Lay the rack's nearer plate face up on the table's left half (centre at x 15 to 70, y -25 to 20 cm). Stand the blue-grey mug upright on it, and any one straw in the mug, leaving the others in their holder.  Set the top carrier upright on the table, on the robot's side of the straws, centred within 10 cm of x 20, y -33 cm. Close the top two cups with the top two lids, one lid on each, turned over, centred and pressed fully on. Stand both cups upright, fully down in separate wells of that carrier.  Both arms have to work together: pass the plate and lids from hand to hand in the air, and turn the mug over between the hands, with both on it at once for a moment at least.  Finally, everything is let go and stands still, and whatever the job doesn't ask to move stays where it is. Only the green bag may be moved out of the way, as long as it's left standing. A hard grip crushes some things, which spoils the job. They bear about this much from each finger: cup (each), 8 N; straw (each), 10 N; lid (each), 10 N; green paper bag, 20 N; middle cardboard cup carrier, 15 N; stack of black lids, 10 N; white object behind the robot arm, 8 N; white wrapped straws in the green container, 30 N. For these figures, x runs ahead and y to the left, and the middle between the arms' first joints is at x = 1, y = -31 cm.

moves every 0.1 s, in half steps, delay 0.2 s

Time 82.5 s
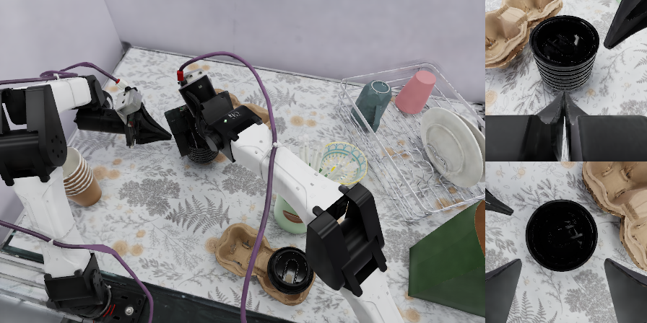C558 R479662365467570564590502543092 L458670372598521503503503400000

hold
hold
hold
hold
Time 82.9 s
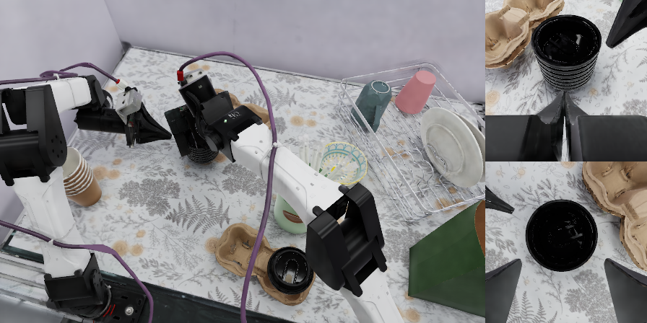C558 R479662365467570564590502543092 L458671372598521503503504400000

R498504500 L503498497
R497508503 L507496496
R493518506 L516494496
R494526508 L522492497
R494528508 L522488499
R495520505 L522484499
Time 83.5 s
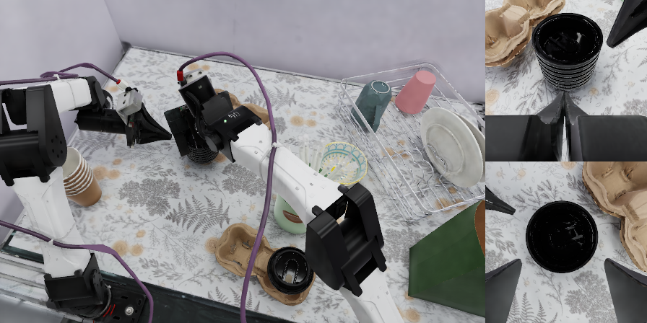C558 R478664366467569564590502543092 L457672372598522504504502400000

R494514508 L524486498
R492512510 L524486496
R493514512 L526486496
R491512514 L528484495
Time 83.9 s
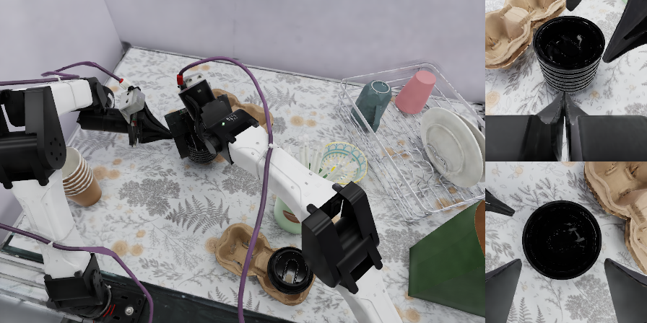C558 R478667367468570564590502543092 L459671373597522505504502400000

R491498513 L524484496
R490486511 L520486497
R492482508 L516488498
R494482508 L513490495
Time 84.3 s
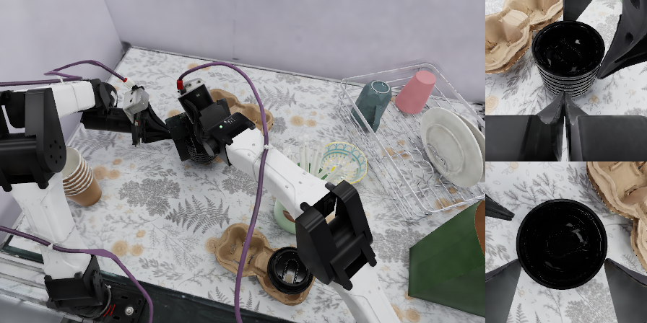C558 R477671367468571563590502543092 L461670373597523505504503400000

R496482507 L513488495
R495484505 L513488493
R495486503 L513488493
R496492501 L509492496
